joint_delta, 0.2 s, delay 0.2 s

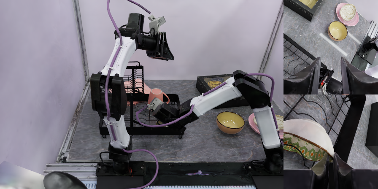R joints 76 117 75 -14 61 0, 240 71 87, 91 7 -42, 37 -60 71, 6. L joints -14 74 93 -48 47 -2, 269 109 389, 39 -86 -34, -77 -51 40, 30. Camera -625 226 790, 83 -1 -55, 0 -100 0

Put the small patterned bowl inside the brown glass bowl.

R503474515493554504494 L500500500500500500499
